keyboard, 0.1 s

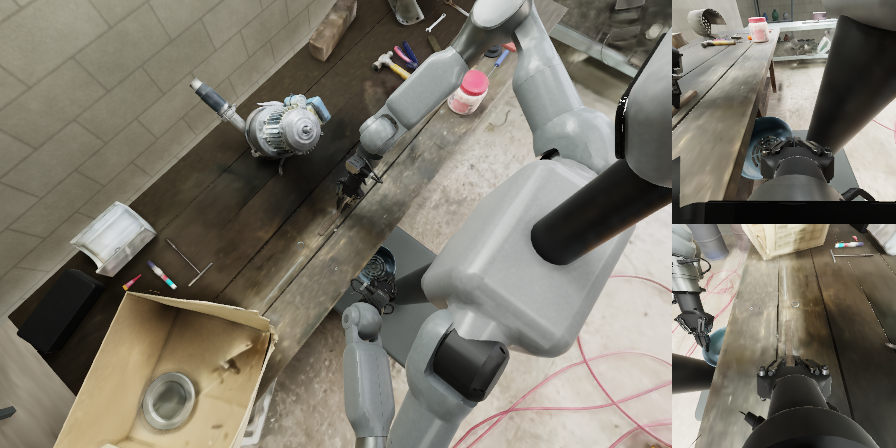R 12 939 333, -31 87 -39, -78 0 63, 18. L 193 1013 124, 45 70 55, 77 0 -64, 5. Camera 956, 0 96 29, 100 0 0

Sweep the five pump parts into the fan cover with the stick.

R> d1 r1 s1 x18 L> x5
